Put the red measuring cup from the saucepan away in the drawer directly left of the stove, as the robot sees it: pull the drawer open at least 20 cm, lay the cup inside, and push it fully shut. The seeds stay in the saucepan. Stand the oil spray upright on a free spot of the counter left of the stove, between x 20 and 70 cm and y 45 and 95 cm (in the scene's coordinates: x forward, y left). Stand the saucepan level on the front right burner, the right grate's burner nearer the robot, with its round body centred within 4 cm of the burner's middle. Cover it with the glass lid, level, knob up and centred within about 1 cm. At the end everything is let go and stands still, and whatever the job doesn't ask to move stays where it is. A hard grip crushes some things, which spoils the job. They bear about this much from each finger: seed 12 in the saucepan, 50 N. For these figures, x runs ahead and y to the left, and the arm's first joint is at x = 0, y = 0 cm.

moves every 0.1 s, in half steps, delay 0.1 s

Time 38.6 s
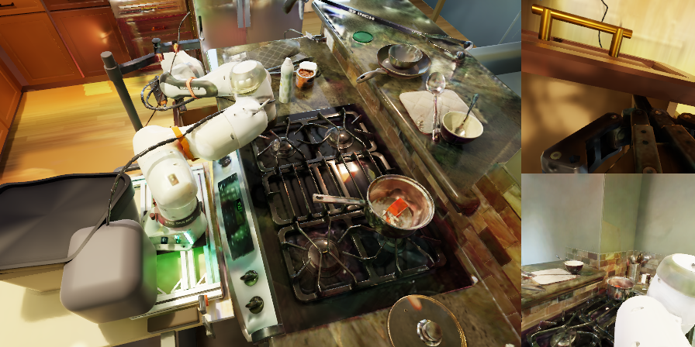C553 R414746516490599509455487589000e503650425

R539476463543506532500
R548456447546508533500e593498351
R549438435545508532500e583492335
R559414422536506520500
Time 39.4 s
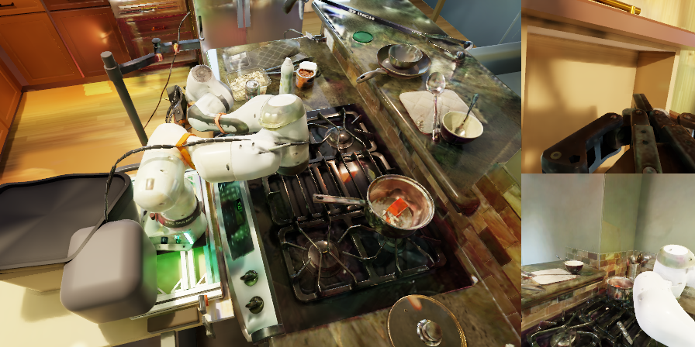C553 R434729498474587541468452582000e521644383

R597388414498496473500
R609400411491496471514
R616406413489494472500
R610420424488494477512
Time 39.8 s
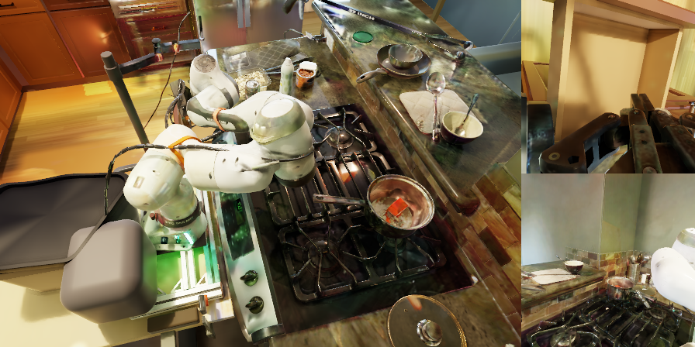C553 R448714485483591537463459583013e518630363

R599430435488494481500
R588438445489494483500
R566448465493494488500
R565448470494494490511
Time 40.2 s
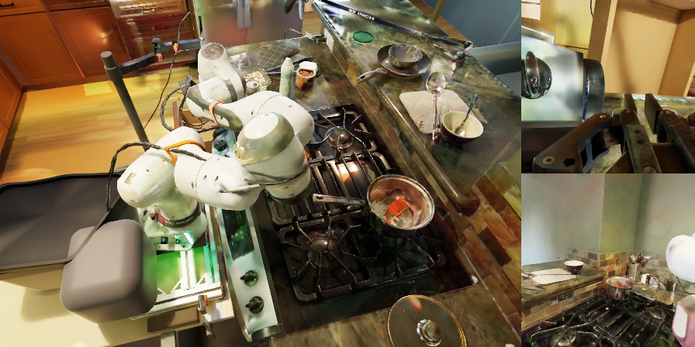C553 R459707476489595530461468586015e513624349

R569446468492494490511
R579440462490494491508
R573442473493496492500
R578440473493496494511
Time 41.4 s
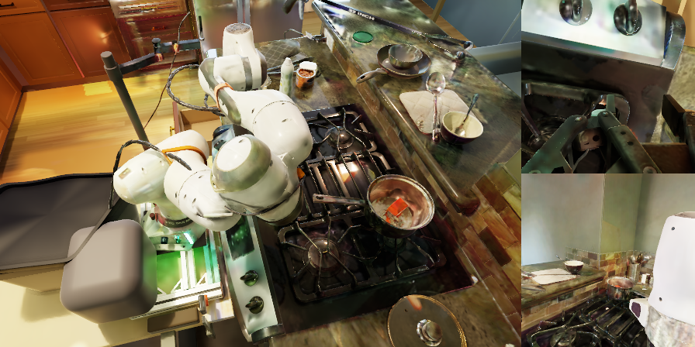C553 R487696457497600509457491590049e505622333

R582444458497494497510
R591442453495494498506
R578446462
R581446459500494500500
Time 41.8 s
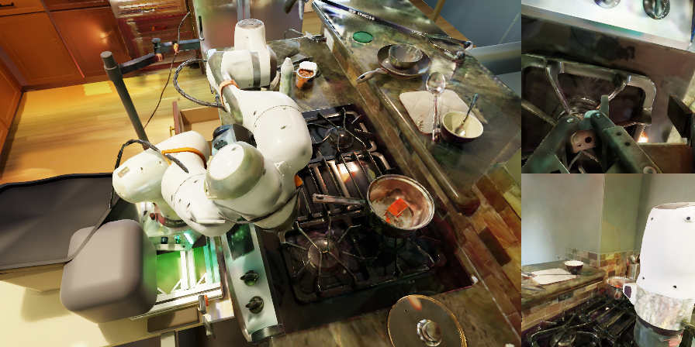C553 R497692450499600503457496590058e502622329

R583448454500494500500
R591446446497494499500
R577450456
R578450454
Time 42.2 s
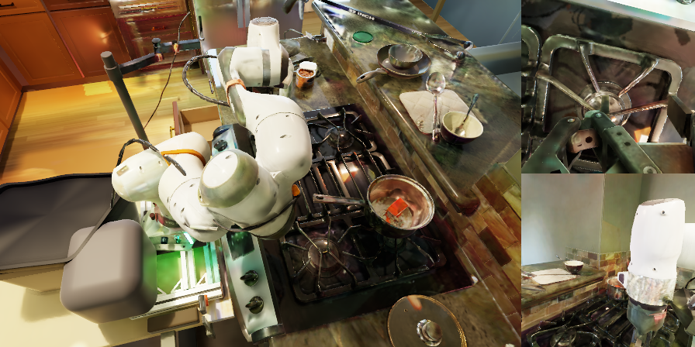C553 R507689444500600500456500590058e500623325

R581452450502494499500
R591452442502494499500
R579454449502494499500
R582456448504494499500
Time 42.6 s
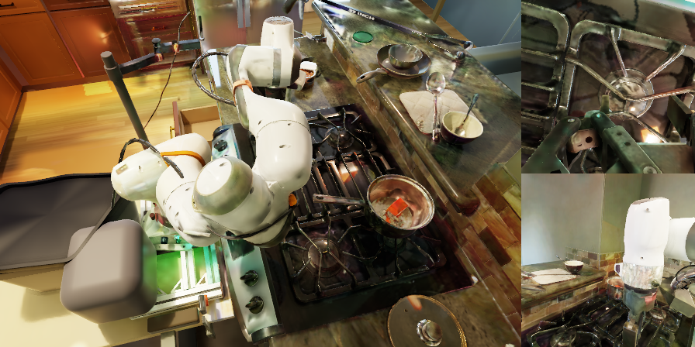C553 R515686438499600498455501589058e497623322

R585456444504494499500
R594456439504494499500
R584460447506494498500
R587462444506494498500
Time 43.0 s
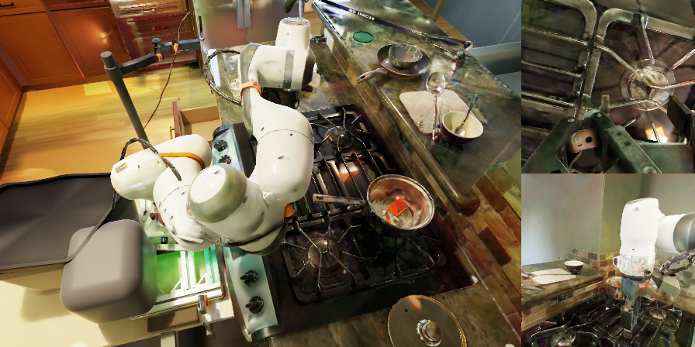C553 R524684431498600497454502589058e495624319

R590466440506492498500
R598466433505492496500
R585470442506494498500
R586474440506494498500
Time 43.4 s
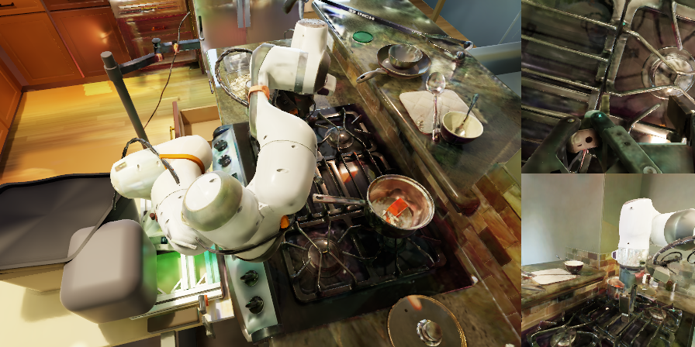C553 R534681425499600498452502588058e493626316

R589478436506494498500
R597480429504494499500
R585480438504496499500
R586482435504496500500
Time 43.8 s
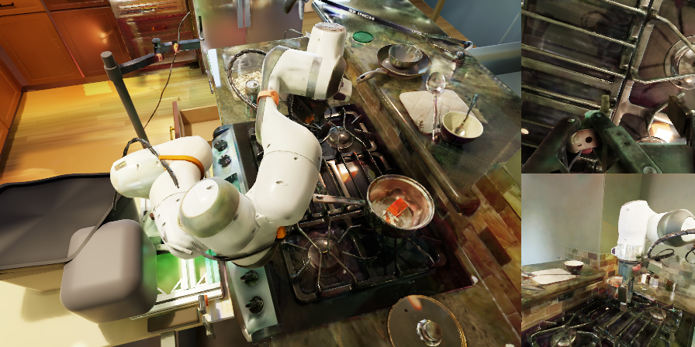C553 R543680417499600498451501587058e492628314

R589482432504494499500
R595484425504494499500
R581486433504494499500
R582488431504494500500
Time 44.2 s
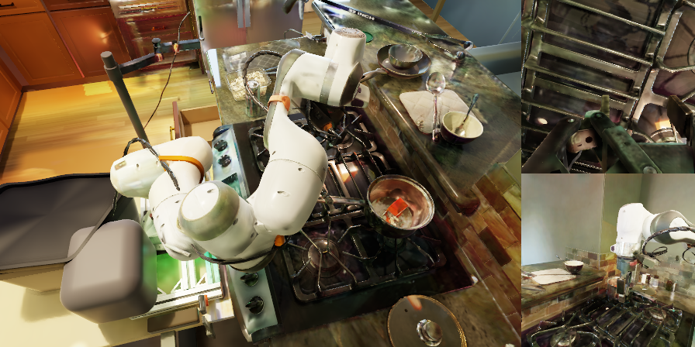C553 R554679409500600498449501586058e491629313

R585488427504494499500
R593490420502494499500
R578490430
R579494428
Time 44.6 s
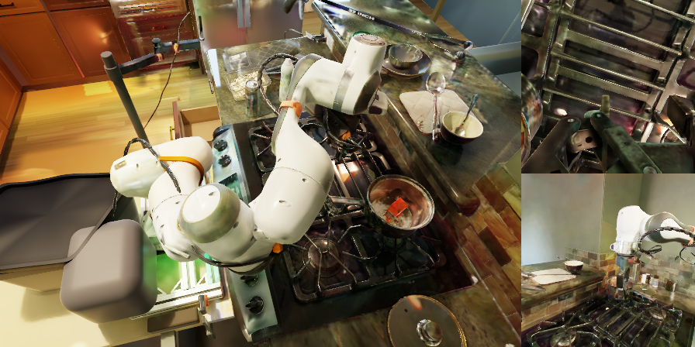C553 R563678403500600498448501585058e491630312

R582494424503496501500
R589496417503494501500
R576496426503494501500
R576500426503494501500
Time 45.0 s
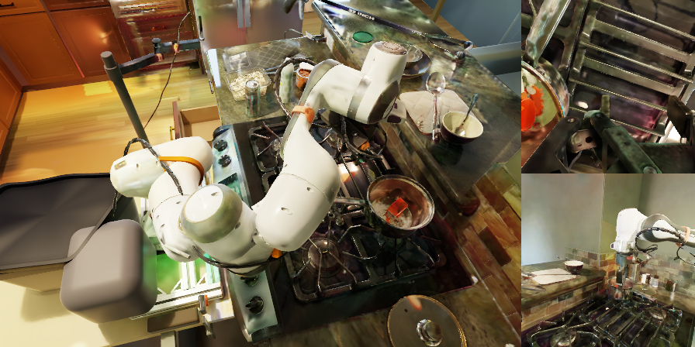C553 R572678395500600499447501585058e491631312

R578502426
R585504421
R574504432
R576506431503494503500
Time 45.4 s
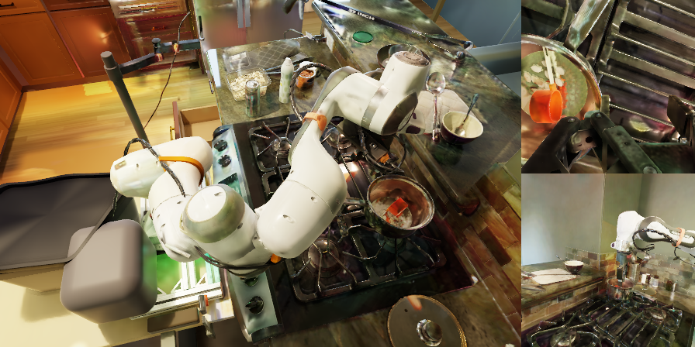C553 R582679385501600499446501584058e492631312

R579506428503494503500
R584508423501494504500
R572508432501494504500
R565510437501496504500
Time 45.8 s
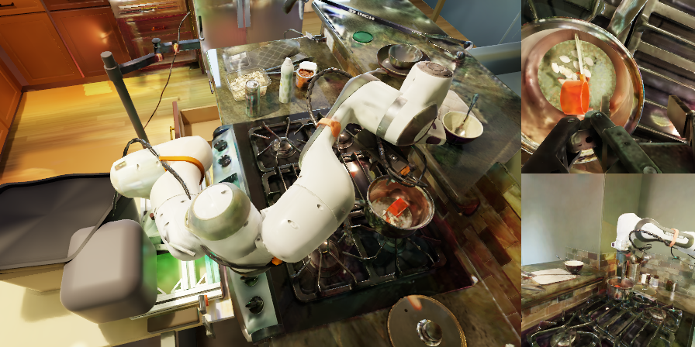C553 R592679377501600499444501583058e494632314

R557510443
R551510445
R546510447501496504500
R541512451501496504500
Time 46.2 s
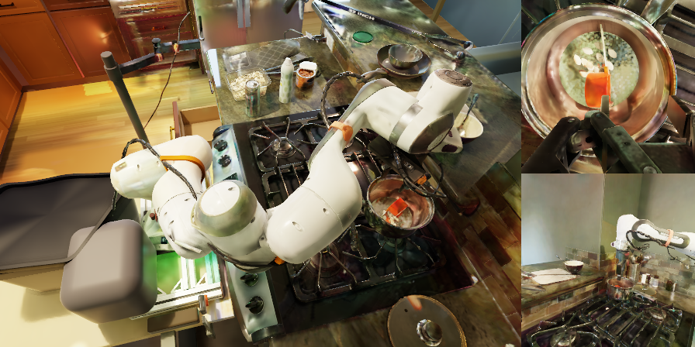C553 R597679373502600500443501582058e495633315

R534512456
R531512460
R527514461
R527514461
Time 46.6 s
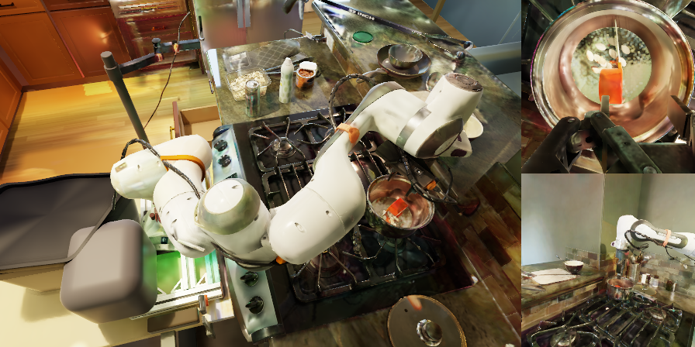C553 R601679370502600500443501582058e497633316

R527514461
R525514464500496504500
R519514467500496504500
R514514471
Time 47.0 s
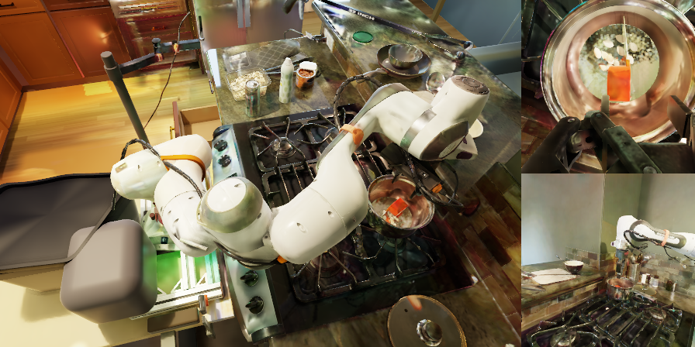C553 R603679368502600500442501582058e498633317

R510514472
R510514472
R510514470
R508514477
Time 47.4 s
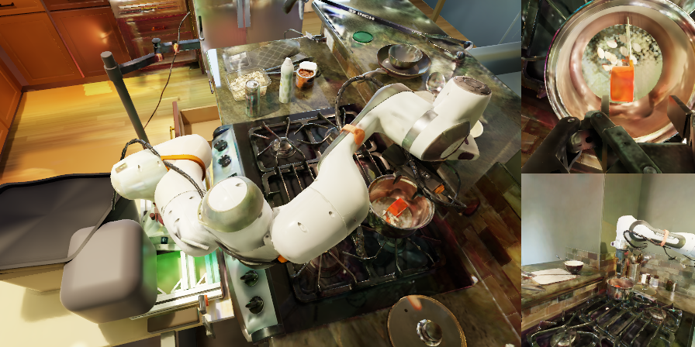C553 R604680366501600499441502581058e498634317

R506512487
R503508497
hold
R500496504
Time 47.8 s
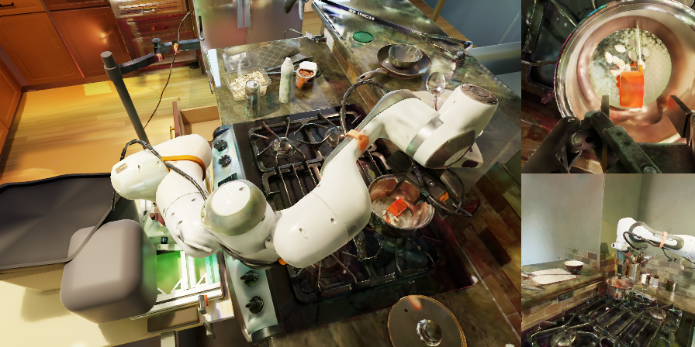C553 R605682365500600500441500581058e499635317

R499494503
R498492501
R497492499
R497494497
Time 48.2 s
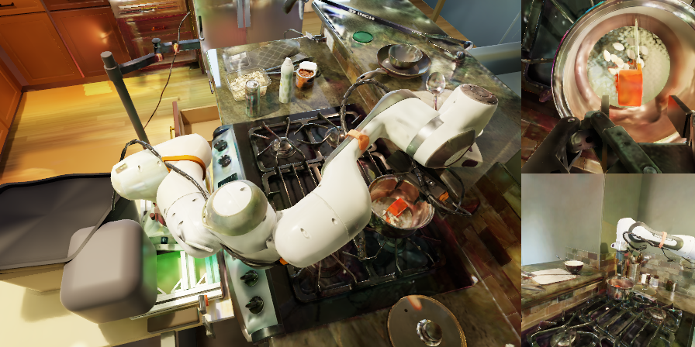C553 R605682365500600500441500581058e499636317

R499496496
R499498496
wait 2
R496530495
R494560496
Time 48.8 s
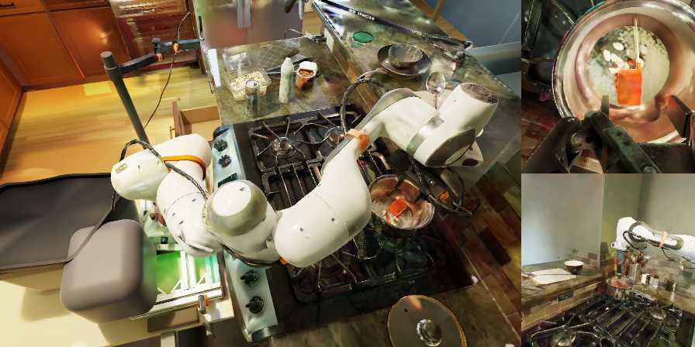C553 R605681365500600500441500581058e499636317

R490588497
R493580503
R496586512
R500590515505502496500
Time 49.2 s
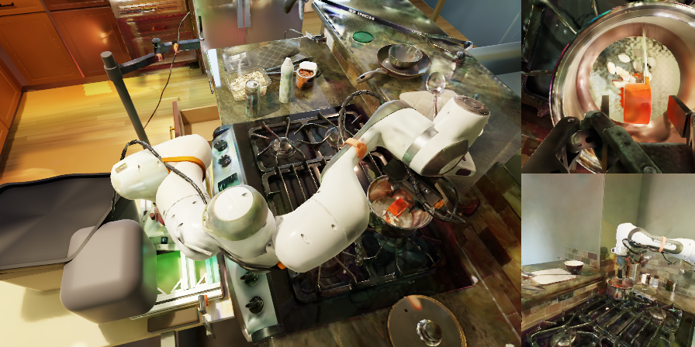C553 R604690363498600497441501580058e499639316

R501588514505504496500
R500576517507504495500e487516484
R501562519506504493500e488506486
R500538515504504494500
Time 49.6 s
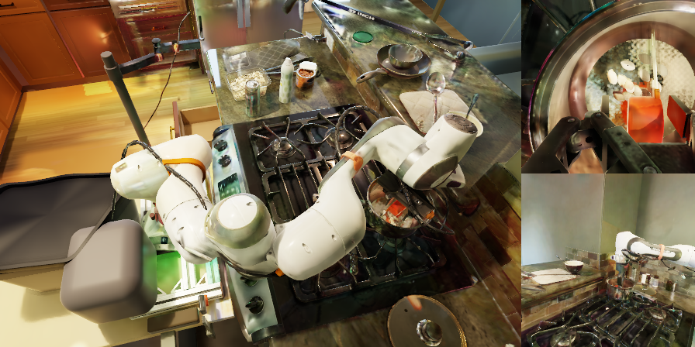C553 R604701363497600498441500580058e498643314

R497520514505504496500
R497510514503504497500
R497506514503504497500
R498506516503504497460
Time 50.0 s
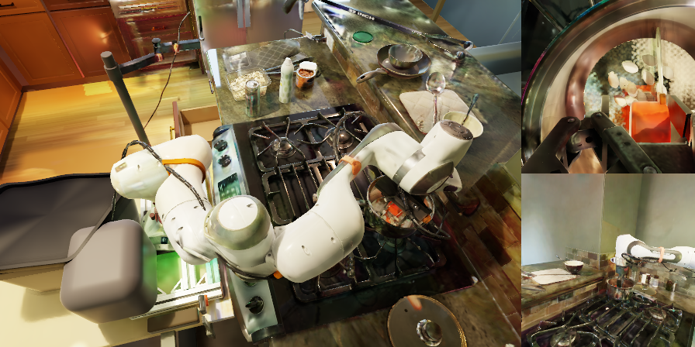C553 R604704363498600498441500580058e498643314

R498506516503504497460
R496506512503502497460
R494504507502502499460
R496502500500500500466
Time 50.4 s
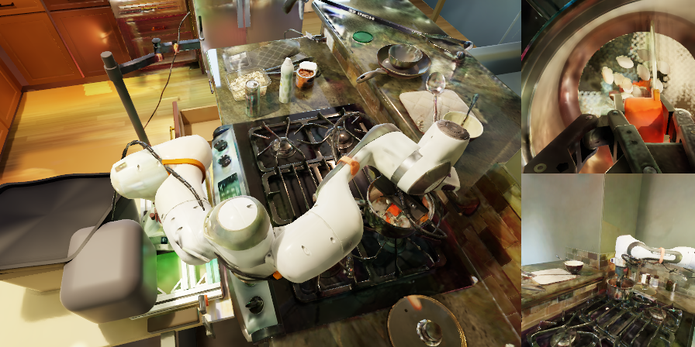C553 R604705365500600500442500581030e497643313

R495502498498500501470
R497502499498500501470
R497502499498500501470
hold
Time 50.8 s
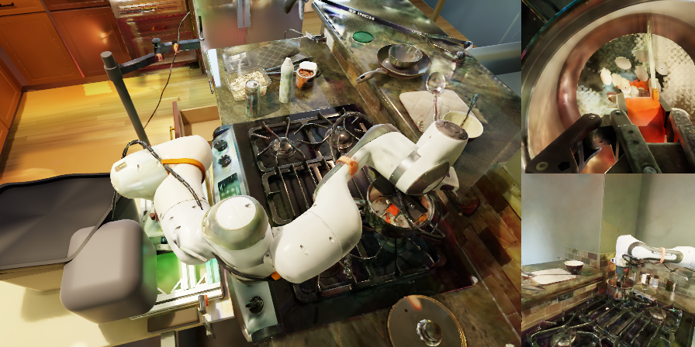C553 R604705365500600500442500581030e497643313

hold
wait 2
R500484500
R500468500
R500444500
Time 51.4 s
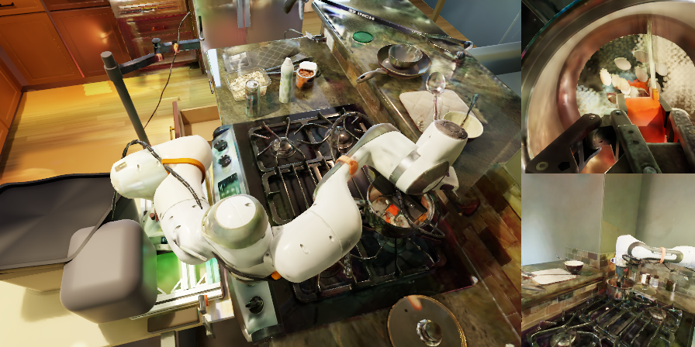C553 R604705365500600500442500581030e497642313

R501422497e501458513
R503384497e501446519
R501356493
R503338492
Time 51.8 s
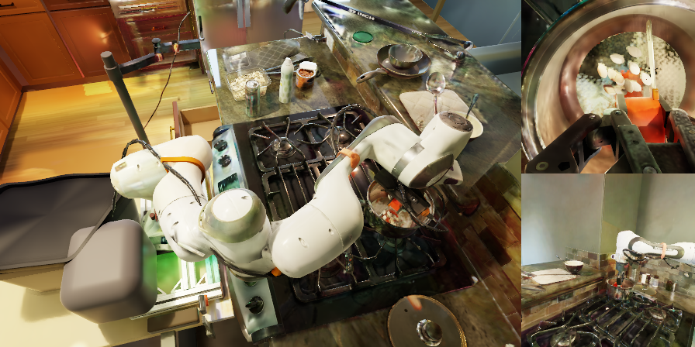C553 R603697366500600501442499582030e496637314

R504332494
R505376496
R507422497499494503490
R507464497501494504490
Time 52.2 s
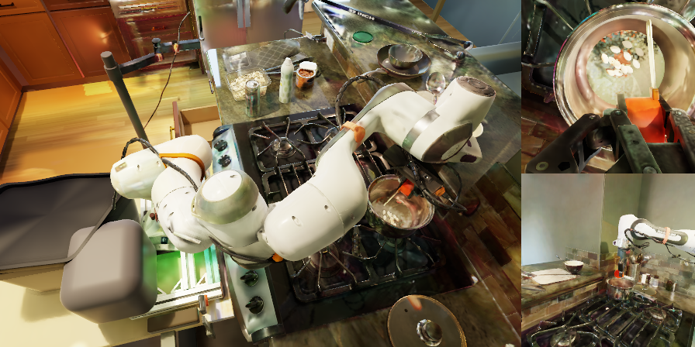C553 R603675365502600499444502583030e496628317

R505484496502494506490
R504492494504494505490
R504492494504494505490
R506492498504494505490
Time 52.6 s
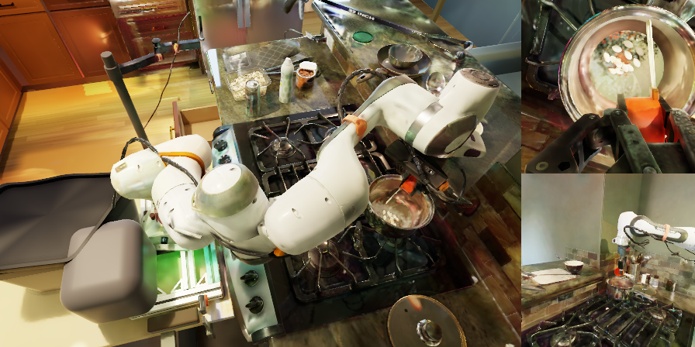C553 R603674365501600498443502582030e496627319

R503494503505496502490
R502496506
R500498506
hold
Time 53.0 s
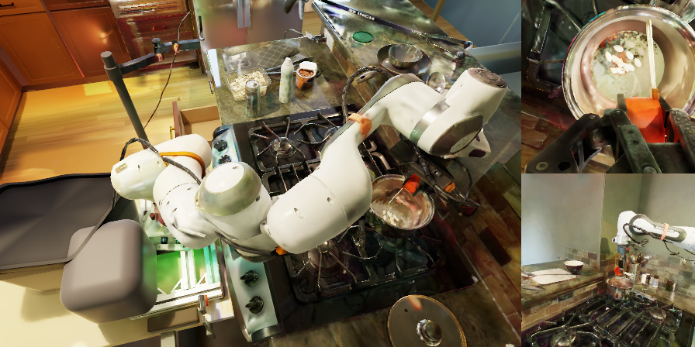C553 R604673364500600499442501581030e497627320

hold
hold
hold
hold
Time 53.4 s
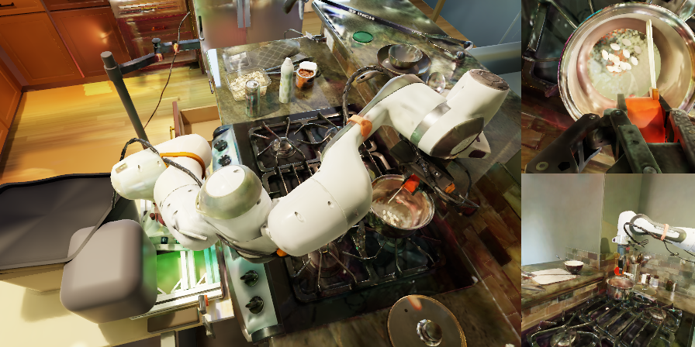C553 R604673365499600501441499581030e498628319

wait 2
R500500496
R500500496
R482496520
R466490544497504499490
R449484566
R453488560498506501490
R445488563498508501490
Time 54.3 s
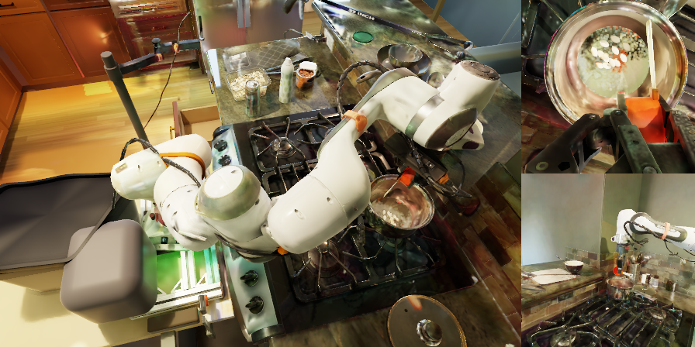C553 R601671371500600500441500581030e497628319

R442488564499508503490
R434486572501508502490
R445488556499508503490
R443488557498508501490
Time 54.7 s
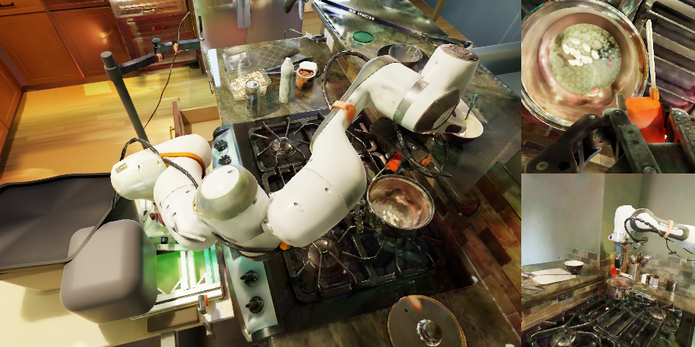C553 R594669381500600501442500581030e497627319

R440486561498510501490
R434484567498510501490
R444486555496508501490
R444488555496508501490
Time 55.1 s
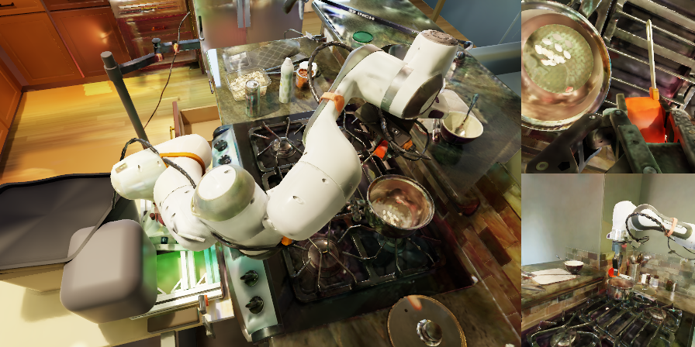C553 R586667392500600501443499582030e496626319

R441488558496508501490
R435486569498510501490
R448488558498508501490
R445490561498508501490
